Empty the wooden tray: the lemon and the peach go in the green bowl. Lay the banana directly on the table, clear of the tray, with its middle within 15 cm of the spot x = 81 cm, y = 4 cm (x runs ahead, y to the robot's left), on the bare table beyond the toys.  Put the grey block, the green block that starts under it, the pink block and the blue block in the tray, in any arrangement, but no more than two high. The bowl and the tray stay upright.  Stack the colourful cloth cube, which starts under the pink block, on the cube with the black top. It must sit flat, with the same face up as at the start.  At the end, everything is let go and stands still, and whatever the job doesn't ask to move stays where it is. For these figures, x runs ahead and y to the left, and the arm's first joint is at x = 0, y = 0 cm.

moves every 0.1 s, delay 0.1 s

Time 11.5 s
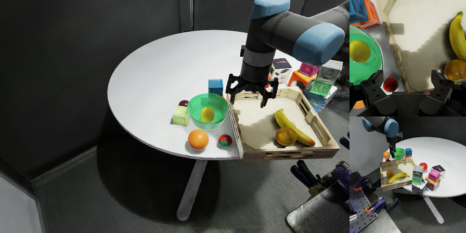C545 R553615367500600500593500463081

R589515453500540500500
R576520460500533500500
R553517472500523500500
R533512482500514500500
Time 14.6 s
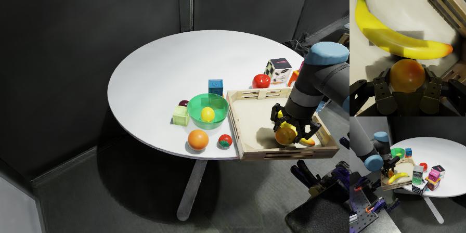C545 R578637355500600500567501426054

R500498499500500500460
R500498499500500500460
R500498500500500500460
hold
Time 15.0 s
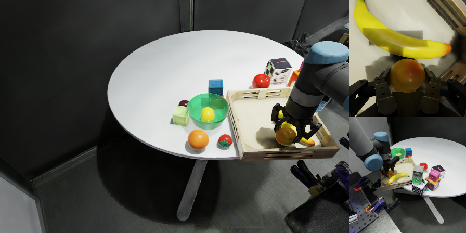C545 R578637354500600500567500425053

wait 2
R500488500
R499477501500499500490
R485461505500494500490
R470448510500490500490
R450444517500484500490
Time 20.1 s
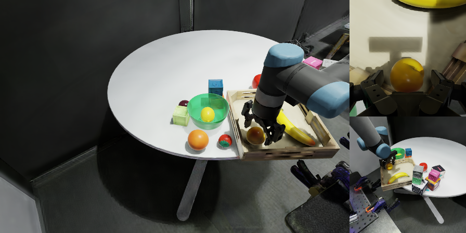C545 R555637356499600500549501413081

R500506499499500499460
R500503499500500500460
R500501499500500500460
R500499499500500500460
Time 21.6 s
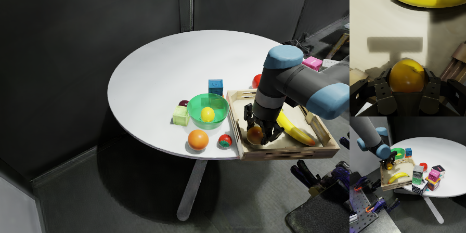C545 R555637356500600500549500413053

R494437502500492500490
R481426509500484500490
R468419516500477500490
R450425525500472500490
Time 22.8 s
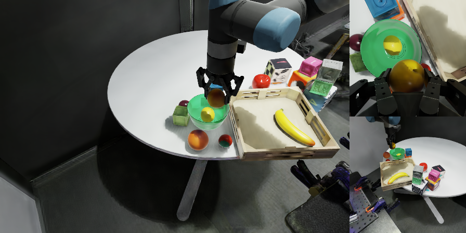C545 R521609372500600500589500454053

R485564507500492500490
R492552503500496500490
R495542502
R497528501
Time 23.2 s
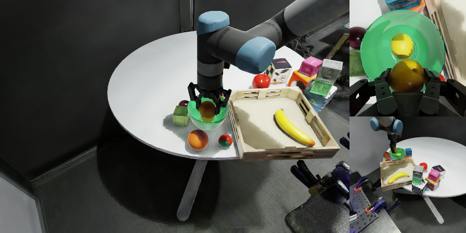C545 R516624375500600500592500462052

R498518500
R499511499
R499507499
R500505499
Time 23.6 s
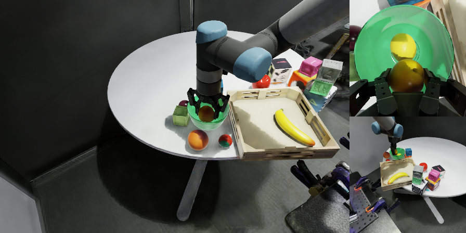C545 R515628375500600500592500462052

R500504499
R500502500
hold
hold
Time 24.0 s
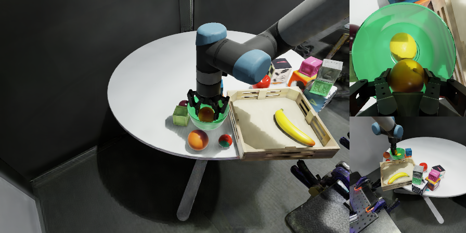C545 R515630375500600500593500462052

hold
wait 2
R500499500500500500514
R500499500500500500514
R500497500500500500514
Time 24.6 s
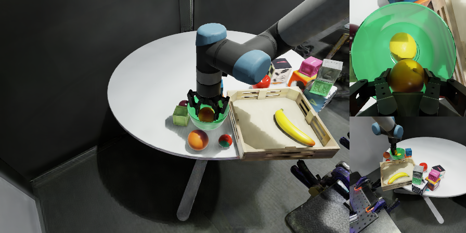C545 R515630375500600500593500462052

R500496500500500500514
R500481500500500500514
R500467501
R518457499501494500500
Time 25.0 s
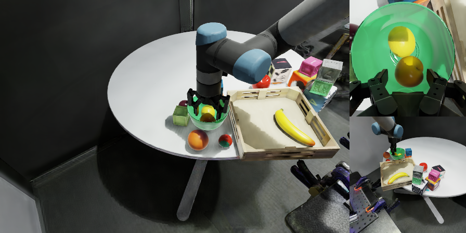C545 R515629374500600499593499462066

R537451497501489500500
R563460495501482500500
R584471493500477500500
R598484491500473500494
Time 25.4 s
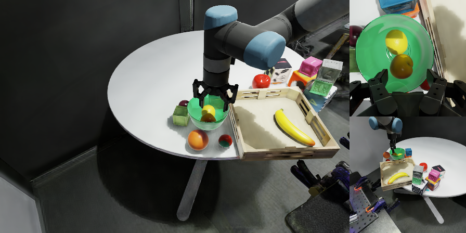C545 R525617374500600500596500472066

R606494490500470500494
R609502489500469501494
R610507489500468501490
R609511489500469501500
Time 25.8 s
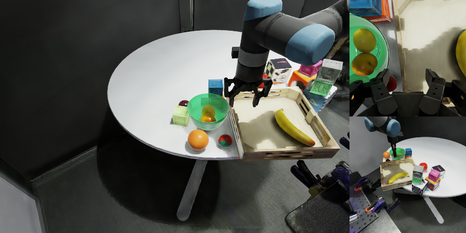C545 R547616372500600499600500494061

R607514489500471500500
R595514490501476500500
R582513491501480500500
R558510493501487500500
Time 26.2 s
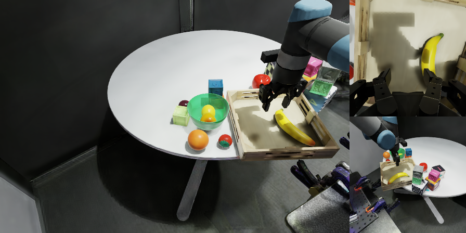C545 R572619370500600499598500519056

R537506496501492500500
R521503498500496500500
R511501499
R506500500
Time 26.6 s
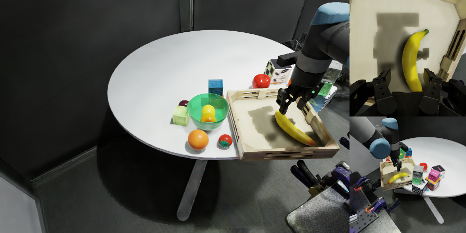C545 R583621368500600500596500527056

R503500500
hold
hold
hold
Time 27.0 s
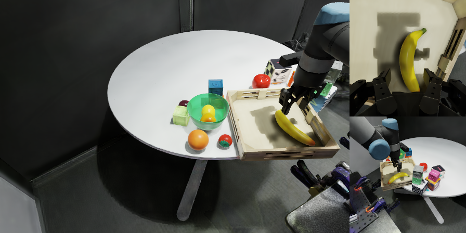C545 R585621368500600500596500528056

hold
hold
hold
hold
R500512497500496500500
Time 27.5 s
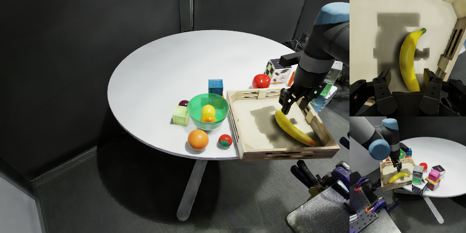C545 R585621368500600500596500527056

R501524493500493500500
R501535493500494500500
R501542494500495500500
R501542495500497500500
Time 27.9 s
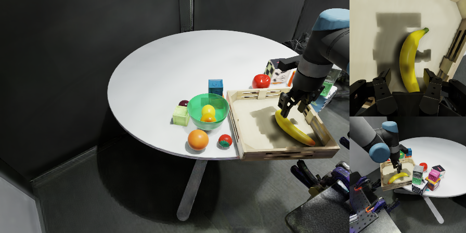C545 R585626368500600500595500531056

R501539496
R501533497
R501528497
R501522498
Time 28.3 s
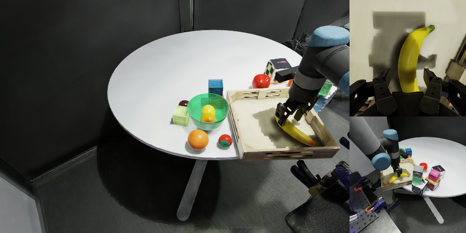C545 R585635367500600500595500532056

R501518498
R501513498499500500494
R501510498499500500494
R501506498499500500460
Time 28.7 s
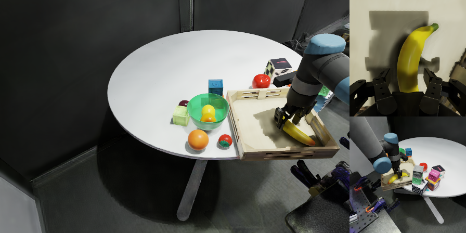C545 R585639367500600500595500532056

R501503498500500500460
R500501499500500500460
R500499499500500500460
R501499498500500500460
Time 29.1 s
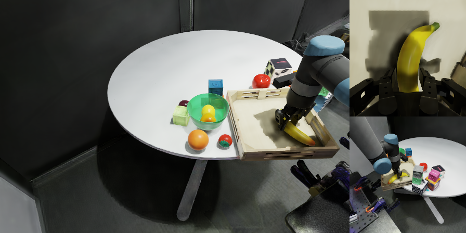C545 R585640367500600500595500532037

R501497498500500500467
R501498498499499500469
R501498498499499500469
R501499498499499500469
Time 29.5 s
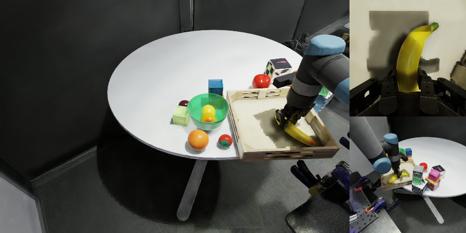C545 R585639367500600500595500532031

hold
hold
hold
R500487500
R500474501500501500490
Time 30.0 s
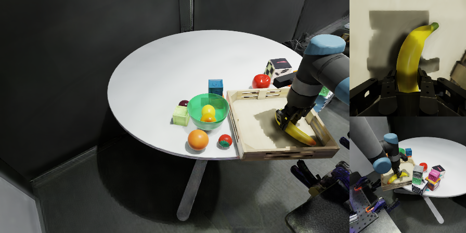C545 R585639367500600500594500533031

R492456515500502500490
R485441528500504500490
R474437548500505500490
R465436563500506500490
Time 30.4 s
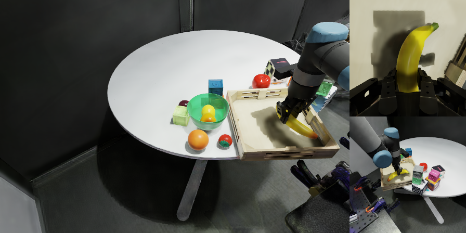C545 R583630370500600500595500532031

R457442576500507500490
R452448584501508500490
R449456589501508500490
R447463592500508500490
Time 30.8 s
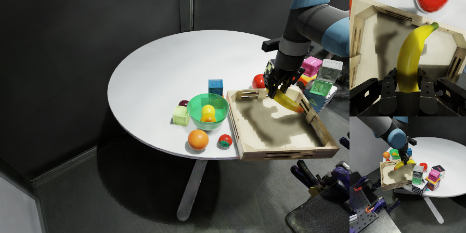C545 R574616387500600500596500526031

R446470594500508500490
R445475596500508500490
R445482597500508500490
R444487598500508500490
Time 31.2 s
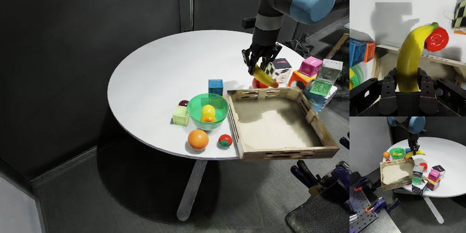C545 R561607410500600500598500520031

R444497598500508500490
R444505598499508500490
R451525585499507500490
R458543572499506500490
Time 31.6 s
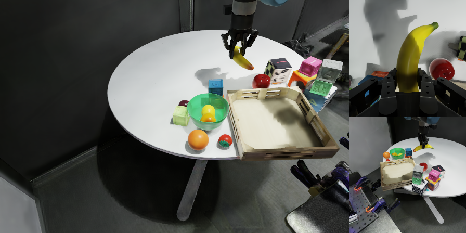C545 R548605434500600500599500513031

R471561548500504500490
R481573529
R489573515
R494569507
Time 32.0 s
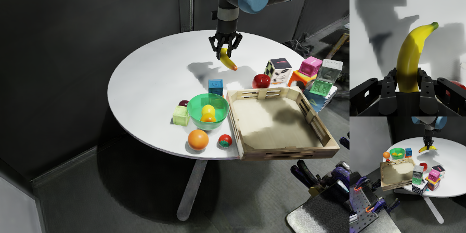C545 R540617447500600500600500509031

R496558502
R497549501
R498540499
R499533498
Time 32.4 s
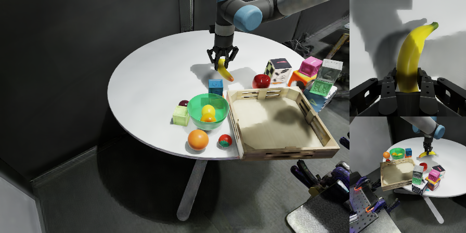C545 R539630449500600501600500509031

R499528498
R499524498
R499519498
R499514498
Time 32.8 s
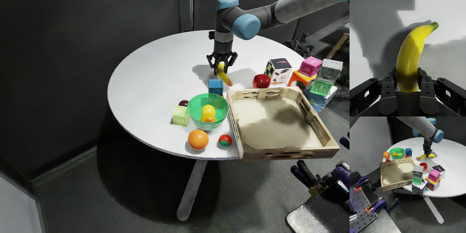C545 R539636449500600501600500509031

R499510498
R499507498
R499506498
R499504498
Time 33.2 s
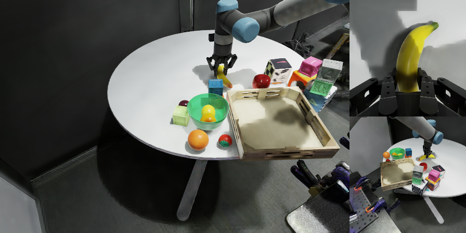C545 R539638449500600500600500509031

R500502499
hold
hold
hold
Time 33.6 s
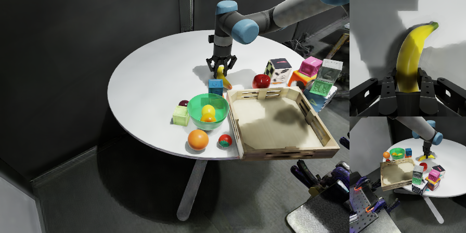C545 R539640449500600500600500509031

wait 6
R500498500500500500520
R500498500500500500520
R500497500500500500520
R500495501500500500520
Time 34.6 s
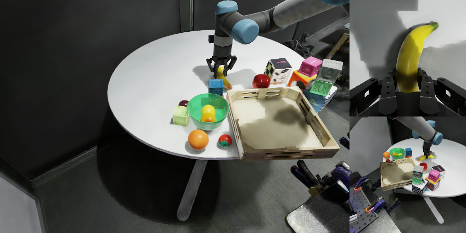C545 R539640448500600500600500509032

R499482497500501500519
R498468494500502500505
R492454474500506500511
R486444455500509500511
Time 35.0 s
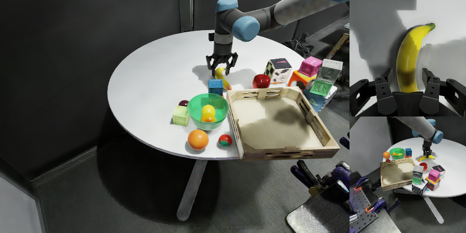C545 R539636448500600500600500508051

R479442435500512500523
R475442421500514500523
R473446412500515500527
R472450408500516500523
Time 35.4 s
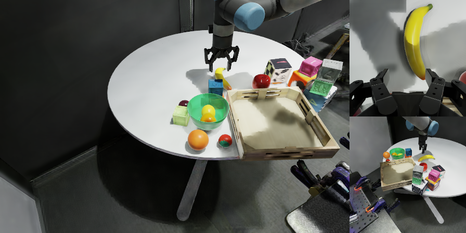C545 R535622434500600500600500499066

R474459416500514500516
R477466425500511500511
R484477447501508500500
R489486466501504500500
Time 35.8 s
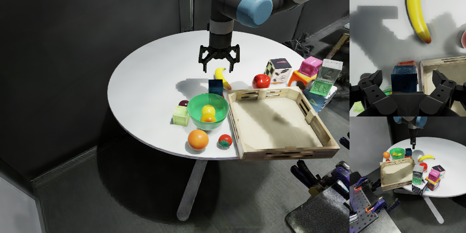C545 R528611412500600499599500487085

R494492481
R496496491
R497498496
R498499498
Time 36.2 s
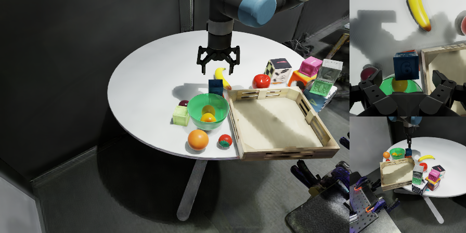C545 R527609408500600500599500485085

hold
hold
hold
hold
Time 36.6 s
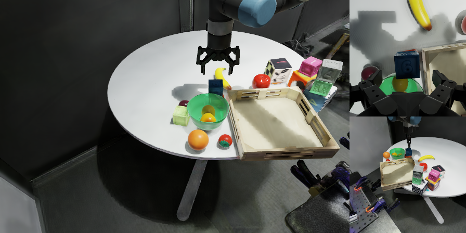C545 R527609407500600500599500485085

hold
R500513500500497500500
R500526499499494500500
R500536499499494500500
R500541499499495500500
R501539499499497500500
R501535499
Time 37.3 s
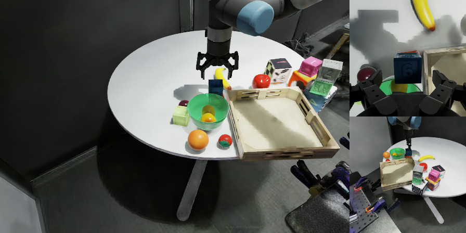C545 R527615407500600500599500489085

R501529499499499500492
R501524499499500500492
R501518499499500500483
R501514499499500500483
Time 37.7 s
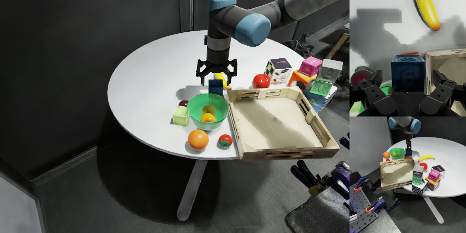C545 R527622407500600500600500490082

R501509499500500500460
R501506499500500500460
R501503499500500500460
R501500499499500500460
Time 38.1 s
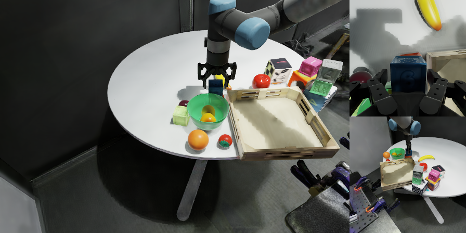C545 R527624407500600501600500490063

R501500499499500500460
R501500499499500500460
R501500500499500500460
R501500500499500500460
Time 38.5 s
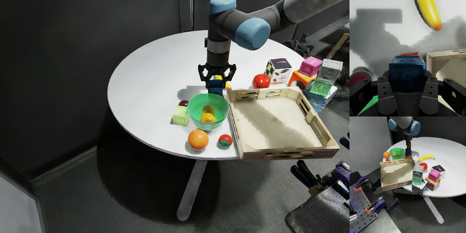C545 R527624407500600501600500490045

R501486500
R501472500
R505455498
R510440497
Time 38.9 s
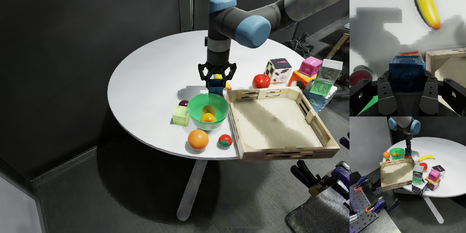C545 R527620407500600500600500490045

R533452487500498500490
R556468478500497500490
R575495470500495500490
R588515464500494500490
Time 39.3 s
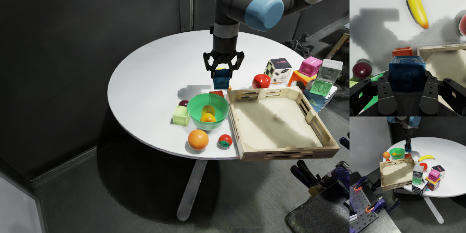C545 R533610404500600499600500492045

R583532466500494500490
R575543469501494500490
R555547478501496500490
R538549485
